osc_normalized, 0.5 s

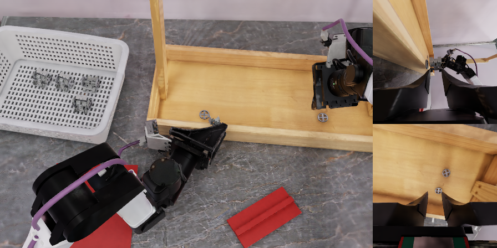R 462 -309 62, 48 9 -87, 14 -99 -2, 38. L 370 -61 77, 90 -44 -2, 1 -2 100, 31. Camera -23 -3 841, 47 2 -88, 3 -100 0

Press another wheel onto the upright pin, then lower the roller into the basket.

[0.016, -0.030, -0.097, -0.019, 0.039, -0.019, 0.08, 0.000, 0.000, 0.000, 0.000, 0.000, 0.000, 1.00]
